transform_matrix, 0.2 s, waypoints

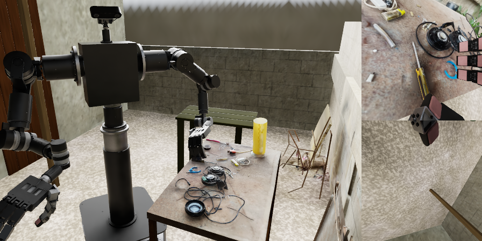R 625 -490 145, 77 13 -62, 14 -99 -4, 117, tips -37 84 167, 68 210 227, 66 239 203, 65 257 170. L 220 504 68, -13 -75 -65, -99 9 10, 88, tips -25 -96 161, 2 -187 192, -4 -211 167, -4 -229 137. Base. Camera 1668 -320 906, -85 41 -34, 44 90 0
right matrix: 0.621 0.139 0.771 0.625 0.057 -0.990 0.133 -0.490 0.782 -0.039 -0.622 0.145; gripper: 0.117; thumb: -0.037 0.084 0.167; index: 0.068 0.210 0.227; middle: 0.066 0.239 0.203; ring: 0.065 0.257 0.170
left matrix: 0.012 -0.991 -0.134 0.220 -0.659 0.093 -0.747 0.504 0.752 0.097 -0.651 0.068; gripper: 0.088; thumb: -0.025 -0.096 0.161; index: 0.002 -0.187 0.192; middle: -0.004 -0.211 0.167; ring: -0.004 -0.229 0.137
base: 0.000 0.000 0.000

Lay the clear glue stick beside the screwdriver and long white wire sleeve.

right matrix: 0.621 0.139 0.771 0.625 0.057 -0.989 0.133 -0.490 0.782 -0.039 -0.622 0.145
left matrix: 0.009 -0.998 0.066 0.259 -0.619 -0.057 -0.783 0.506 0.785 -0.034 -0.618 0.074; thumb: -0.024 -0.096 0.161
